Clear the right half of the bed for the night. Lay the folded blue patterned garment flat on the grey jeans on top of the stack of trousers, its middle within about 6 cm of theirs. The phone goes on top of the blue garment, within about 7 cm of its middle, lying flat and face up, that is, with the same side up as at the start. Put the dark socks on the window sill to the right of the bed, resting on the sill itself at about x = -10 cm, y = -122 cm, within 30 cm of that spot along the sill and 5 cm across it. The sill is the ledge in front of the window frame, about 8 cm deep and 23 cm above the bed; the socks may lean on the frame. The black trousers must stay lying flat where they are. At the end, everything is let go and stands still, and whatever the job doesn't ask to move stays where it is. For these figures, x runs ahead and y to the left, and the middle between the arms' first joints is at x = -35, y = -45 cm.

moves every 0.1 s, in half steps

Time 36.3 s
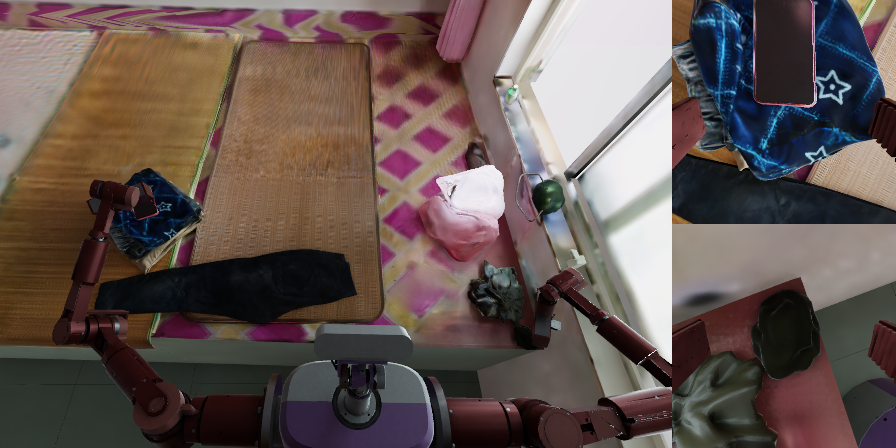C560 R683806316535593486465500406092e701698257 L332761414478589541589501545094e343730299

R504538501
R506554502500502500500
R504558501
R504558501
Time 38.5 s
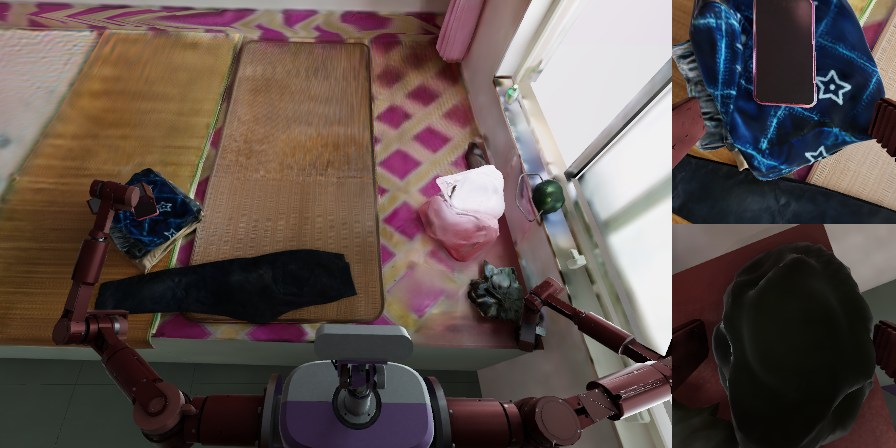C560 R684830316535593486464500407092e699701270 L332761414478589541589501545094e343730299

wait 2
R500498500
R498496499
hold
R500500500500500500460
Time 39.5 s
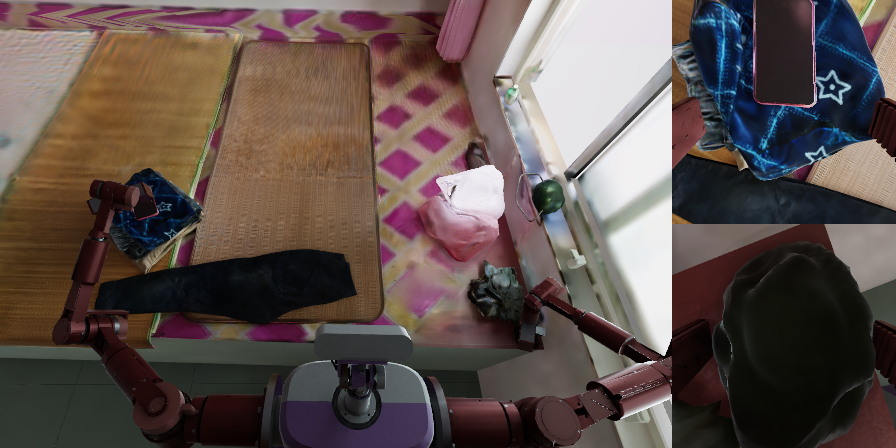C560 R684829317535593486464500407087e699701270 L332761414478589541589501545094e343730299

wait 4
R500490500
R497480501
R494456501
R492436502
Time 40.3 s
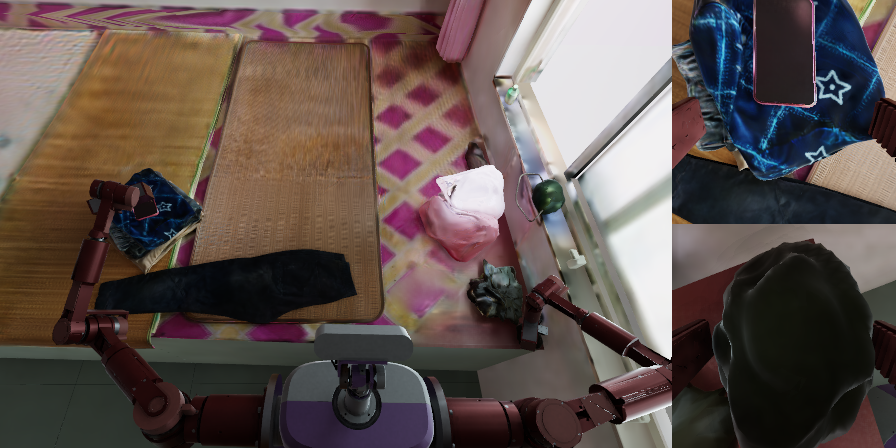C560 R683823316535592486464499407087e699700266 L332761414478589541589501545094e343730299

R491412503500496500490
R491396503500492500490
R494386505503488499490
R497380505502482501490
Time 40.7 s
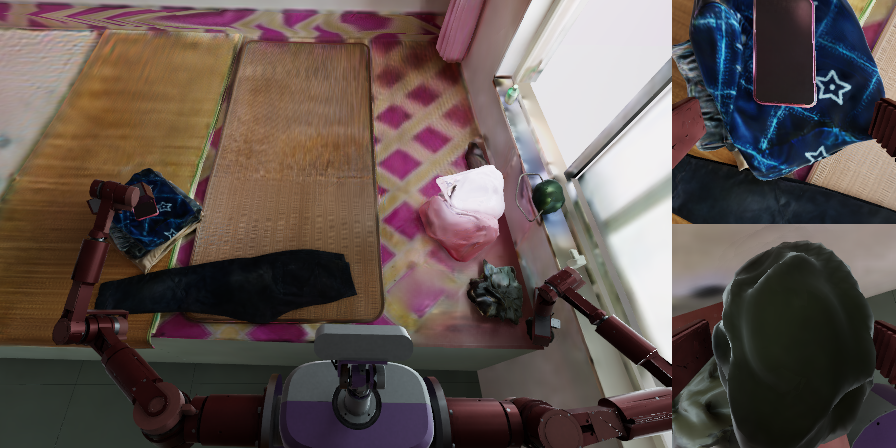C560 R682800317537592488473499404087e701698255 L332761414478589541589501545094e343730299

R497374505502480501490
R497370505503480499490
R501374506503478499490
R504376505502478501490
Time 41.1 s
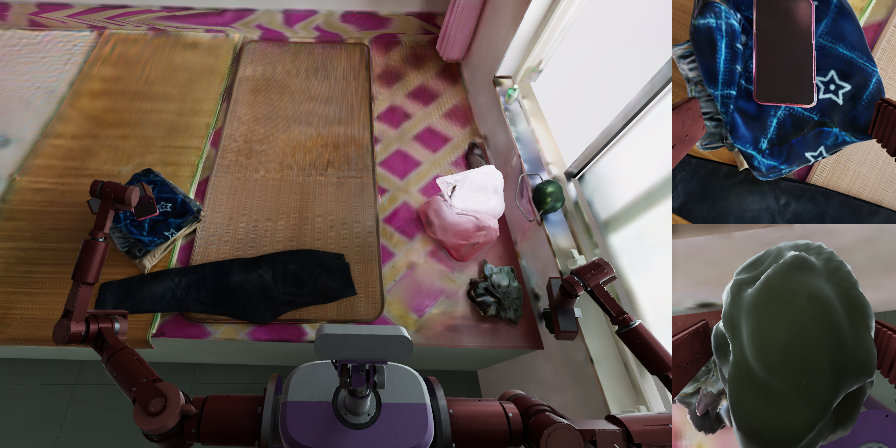C560 R681772317538592495489499401088e701700245 L332761414478589541589501545094e343730299

R521402505502484501490
R538424504503488499490
R564458502502494501490
R584484501
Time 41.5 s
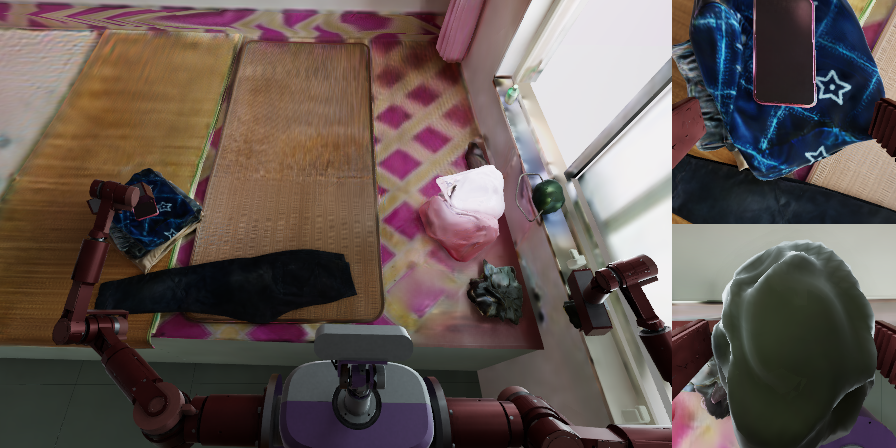C560 R692759318537593498498499400088e701703239 L332761414478589541589501545094e343730299

R580504499
R572518498
R547532498
R526540498
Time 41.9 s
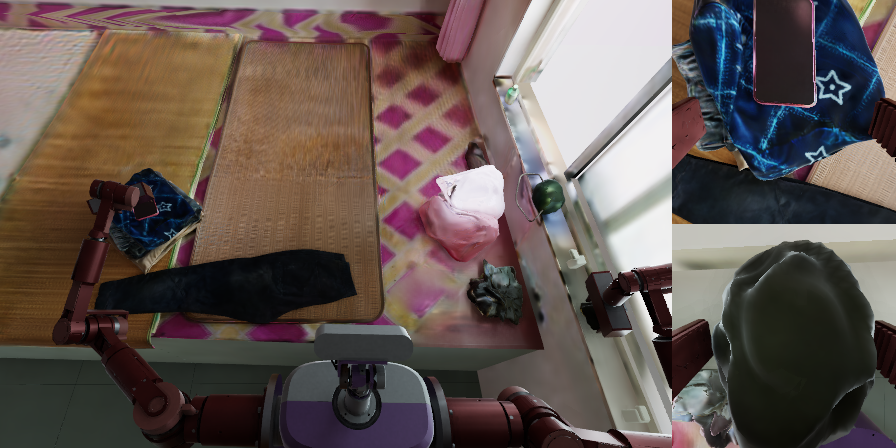C560 R705763318537593499497500400088e701707233 L332761414478589541589501545094e343730299

R511536498
R501532498
R500522500
R500512500
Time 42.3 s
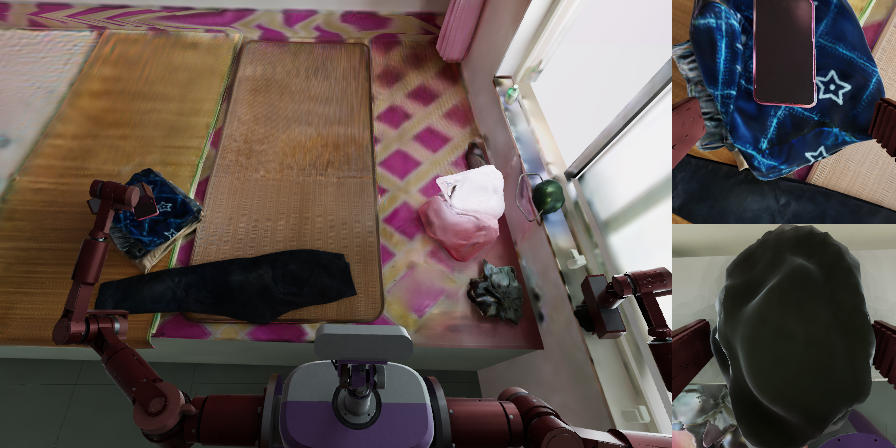C560 R705769318537593499497500400087e700707232 L332761414478589541589501545094e343730299

R501506498
hold
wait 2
R494500501
R490502500
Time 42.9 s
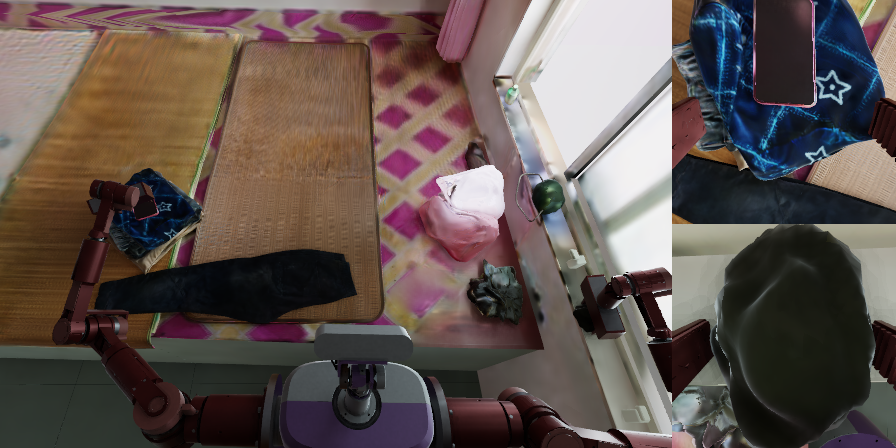C560 R705769318538593499497500400087e700707232 L332761414478589541589501545094e343730299

R488502499
R488502499
R494502498
hold
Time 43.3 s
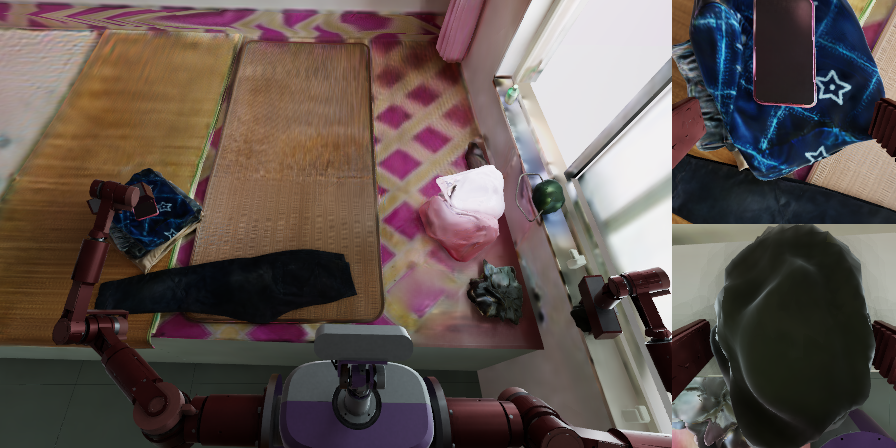C560 R704770318537593499496500400087e700707232 L332761414478589541589501545094e343730299

hold
hold
R500502500
R500504500
R500500500
R500500500
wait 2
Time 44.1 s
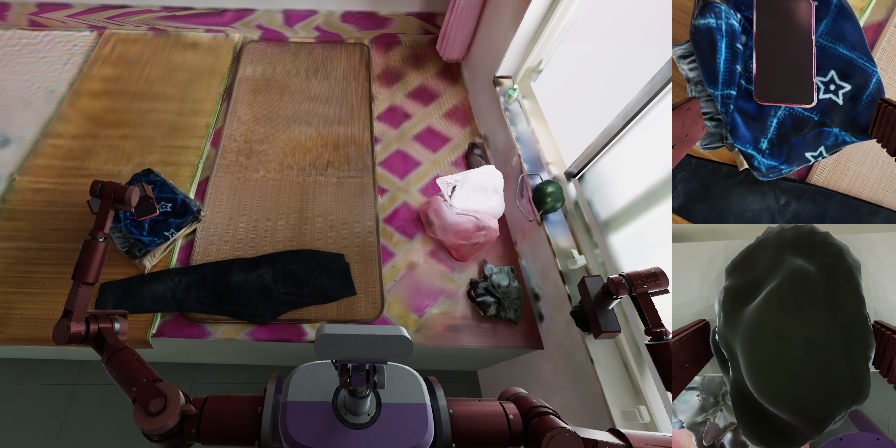C560 R704770318537593499497500400086e700706232 L332761414478589541589501545094e343730299

R500500500500500500514
R500500500500500500507
hold
hold
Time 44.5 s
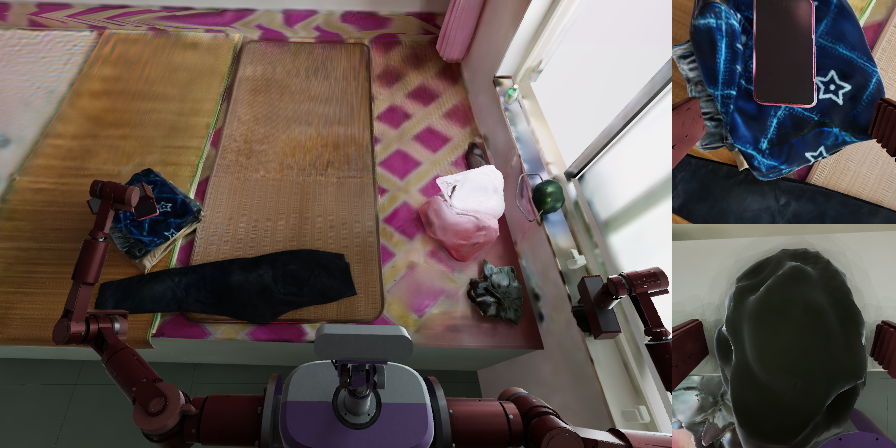C560 R703770318537593499497500400094e700706232 L332761414478589541589501545094e343730299

hold
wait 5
R498492499
R496484499
R492462502
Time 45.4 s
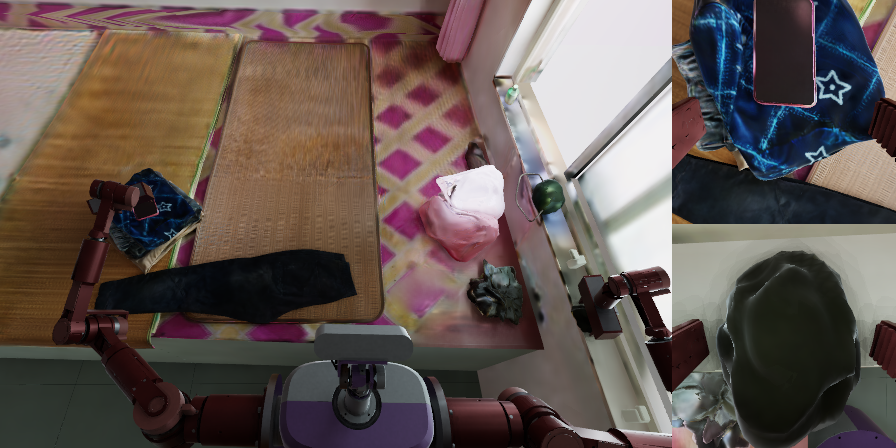C560 R703768318537593498496499400094e701706233 L332761414478589541589501545094e343730299

R487444501
R467434502
R447428503
R427428504
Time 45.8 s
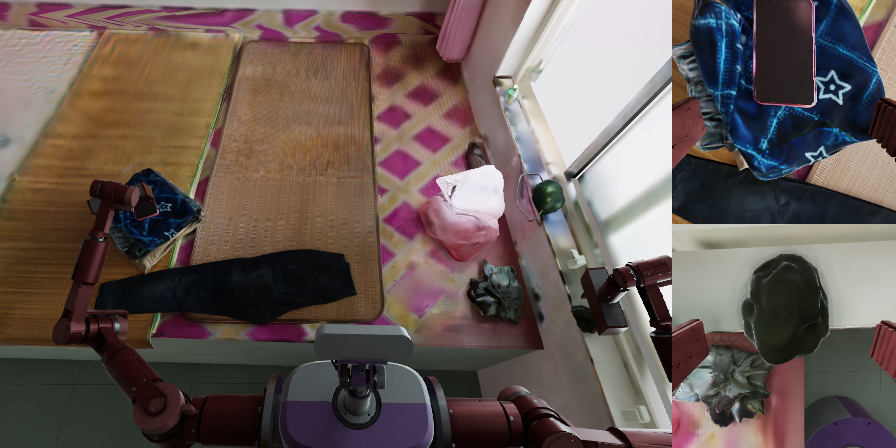C560 R694753318537593498496499400094e701704239 L332761414478589541589501545094e343730299

R413432504
R423444503
R435454504
R454470503
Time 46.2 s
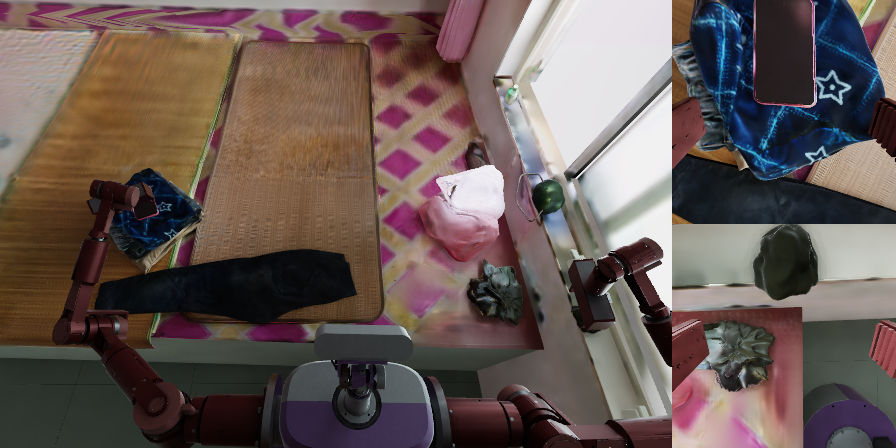C560 R678742318537593498497500400094e701697249 L332761414478589541589501545094e343730299

R473482501
R487492501
hold
hold
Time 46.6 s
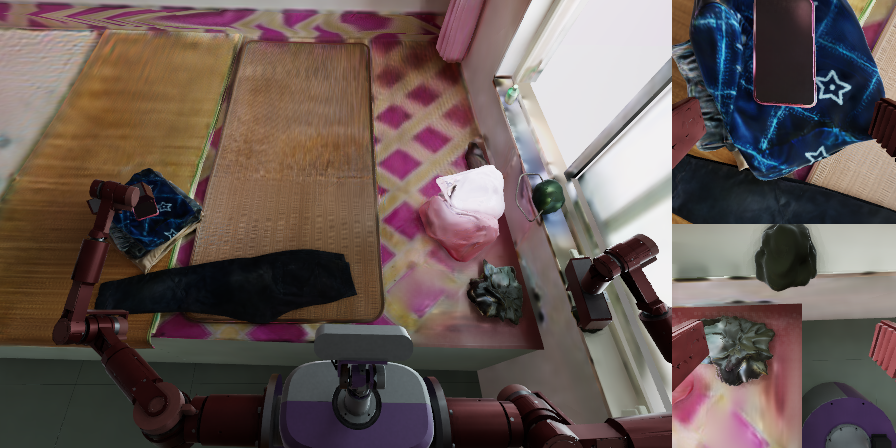C560 R676741318537593498497499400094e701695251 L332761414478589541589501545094e343730299

hold
hold
hold
hold
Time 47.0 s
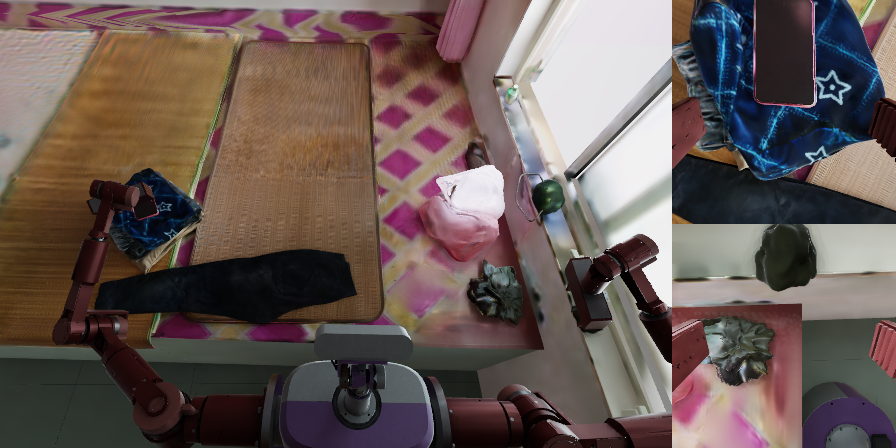C560 R676741318537593498497499400094e701695251 L332761414478589541589501545094e343730299

hold
hold
hold
hold
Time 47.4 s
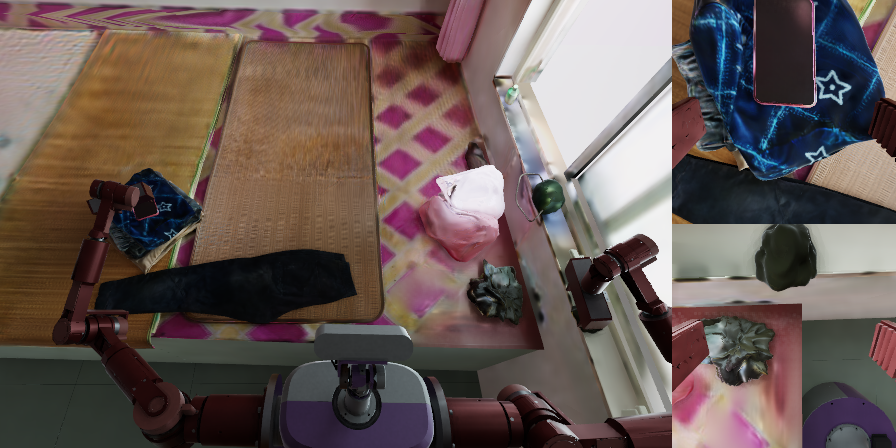C560 R676741318537593498497499400094e701695251 L332761414478589541589501545094e343730299

hold
hold
hold
hold
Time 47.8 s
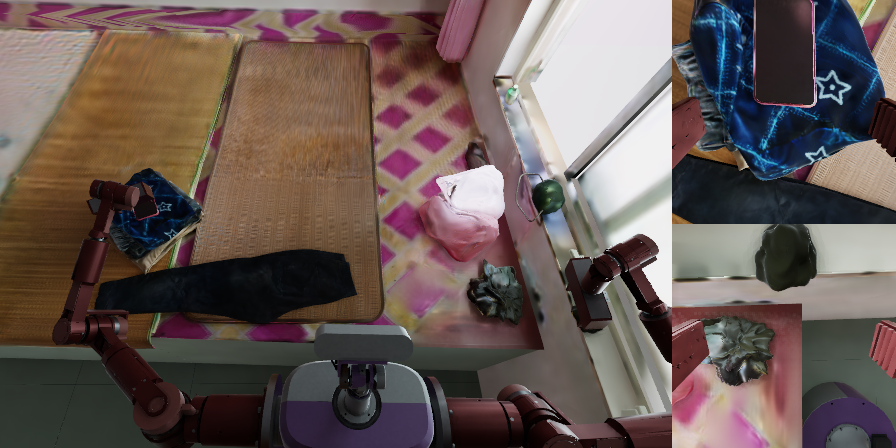C560 R676741318537593498497499400094e701695251 L332761414478589541589501545094e343730299

done
